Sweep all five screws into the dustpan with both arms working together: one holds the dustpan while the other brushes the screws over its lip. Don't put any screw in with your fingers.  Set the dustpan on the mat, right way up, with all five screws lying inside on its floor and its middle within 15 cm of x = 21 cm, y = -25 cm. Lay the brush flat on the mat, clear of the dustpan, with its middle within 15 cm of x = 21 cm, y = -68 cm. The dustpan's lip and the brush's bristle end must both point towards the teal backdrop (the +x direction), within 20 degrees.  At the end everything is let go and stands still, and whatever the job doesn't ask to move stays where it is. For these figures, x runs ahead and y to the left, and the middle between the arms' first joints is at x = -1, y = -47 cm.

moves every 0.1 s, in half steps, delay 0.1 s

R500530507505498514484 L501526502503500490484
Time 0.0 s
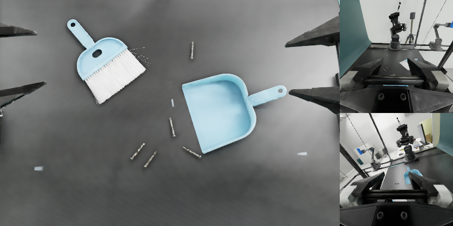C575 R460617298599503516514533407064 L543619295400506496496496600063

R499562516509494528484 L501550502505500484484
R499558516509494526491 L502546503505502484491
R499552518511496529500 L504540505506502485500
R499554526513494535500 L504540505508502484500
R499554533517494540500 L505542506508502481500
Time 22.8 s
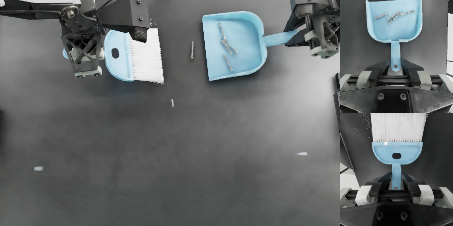C575 R465672324499600505515505401024 L565681336456590497497502600024

R502506509 L492498503
R502506509 L494498502
R502504509 L494498502
R502502506 L496500501
R502502503 L496500501
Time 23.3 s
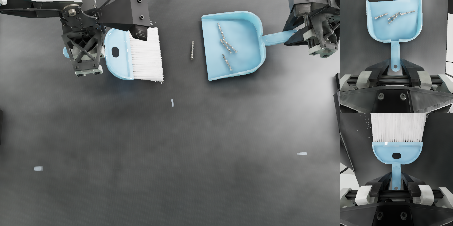C575 R465673325498600504515505401024 L564681337457590497496502600024

hold
hold
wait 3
R519510508499502508490 L500500500502502493490
R538522517498502514490 L500500500503502488490
R551530515498502514490 L500502500505498484490
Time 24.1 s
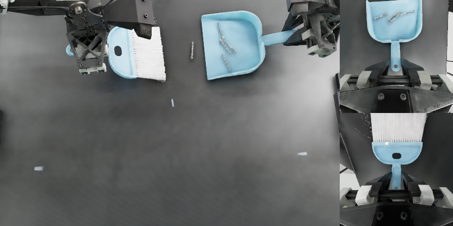C575 R468675327495600503515504401024 L564681336460592497498502600024

R558532507497502510490 L501500502505496484490
R563518501496502511490 L501500502504496489490
R564504500495502514490 L501502502504496492490
R562498496496500511490 L503502500504496495490
R556496495496500508490
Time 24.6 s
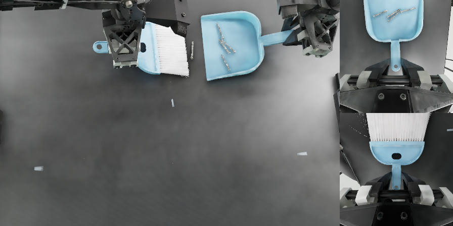C575 R481679331486599500514502401024 L564681337467594499498500600024

R554494495498500507490 L504502499502496496490
R556494495499500508490 L504502499
R557494493499500508490 L503502500501498494490
R556492491499500508490
R564490490
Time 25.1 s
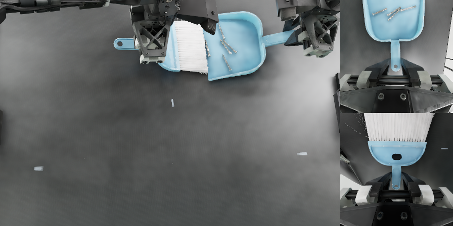C575 R489680333476597498514501401024 L565682337471596499497500600024

R576488486502502496490 L492496499
R588486482503502490490 L486496498
R599484479504502485490 L480494497
R543476478502504496490 L490496500
R503470488 L496496505
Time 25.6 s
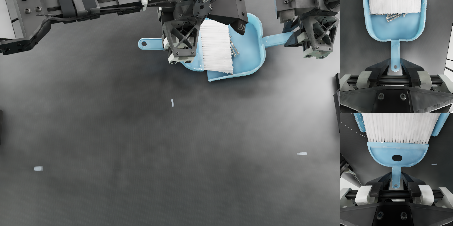C575 R503680332477597498514501401024 L564682336470595499496500600024

R464464492 L498498504
R440452492
R428446494
R449454495
R456462498
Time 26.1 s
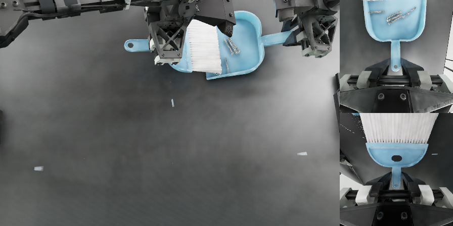C575 R493676330476597498514501401024 L564682336470595499496500600024

R456468498
R456468498
R460470500
R466474498
R473474497
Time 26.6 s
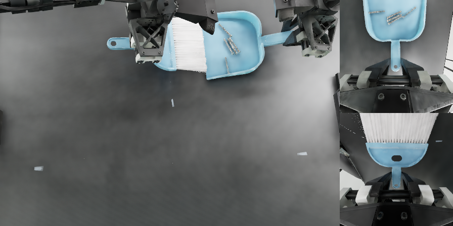C575 R485673330476597498514501401024 L564682336470595499496499600024

R476476498
R477478499
R476478498
R477478499
R482480499
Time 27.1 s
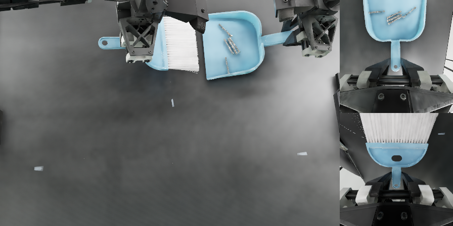C575 R482672330476597498514501401024 L564682336470595499496499600024

R486482501
R492484499
R493482498
R493482500
R493484498
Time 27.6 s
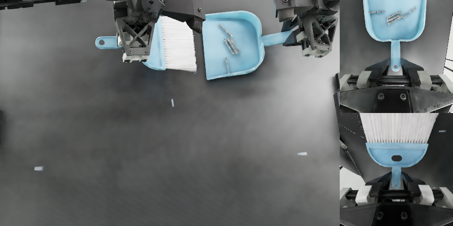C575 R481671329477597498514501401024 L564682336470595499496499600024

R494488499
R496492501
R497498500
hold
hold
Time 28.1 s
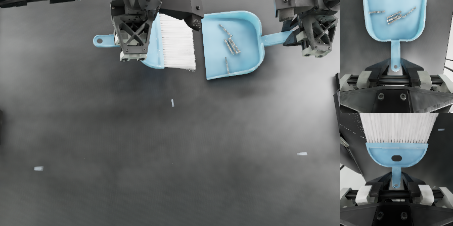C575 R480670329477597499514502401024 L564682336470595499496500600024

hold
R494506489498504501490 L497482490498494514490
R493512478498510501490 L496466481497486527490
R489518458498520501490 L496466461495478531490
R489516441498528501490 L495474446495472526490
R488516424497536500490 L492486432493466518490
R486518418497540500490 L491494427492464513490
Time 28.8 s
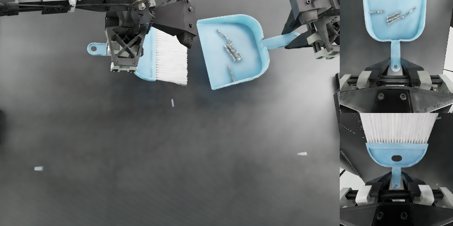C575 R477672322476597500500500400024 L562675330453588491478499598024

R484516418497540500490 L490498423493460510490
R483516420496540498490 L491502417493456508490
R480518420496542498490 L491502417495456506490
R480518420498542497490 L491504417495454504490
R479516418498544497490 L494504418494456502490
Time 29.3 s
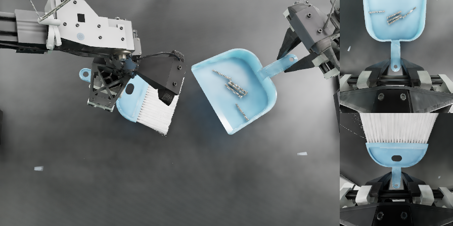C575 R472675305479598504470498405024 L559675315453585474449499586024

R481514417498546497490 L495506419494456502490
R480514420498544497490 L496506421494456499490
R480516420496544495490 L496506424496456498490
R479516421496544495490 L494504425497456500490
R478516424498544497490 L492502429498456501490
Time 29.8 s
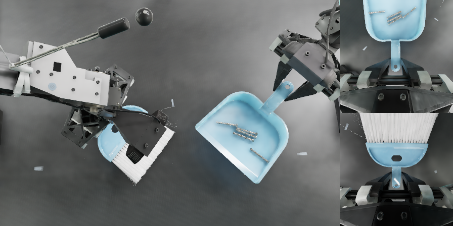C575 R467677288486599509437498422024 L557676298465584457422500563024

R478518424498544497490 L493502430499458498490
R480518425499544496490 L492500432499458498490
R480516425498544494490 L493502433502458499490
R478514427496544495490 L493502433502458499490
R478512427496544495490 L496502434503458498490
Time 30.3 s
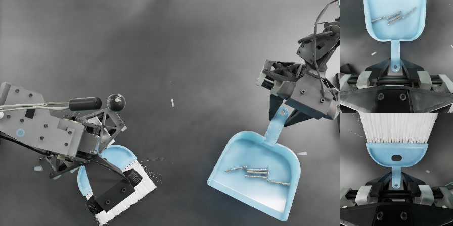C575 R463678274494599510417500444024 L555676285478584451409500540024

R478510427497542492490 L496500434504458499490
R478508427497542492490 L494502435506458498490
R478508427497544492490 L494502435507460500490
R477518432498542497490 L495508439512462499490
R479526438499536498490 L497512445514466499490
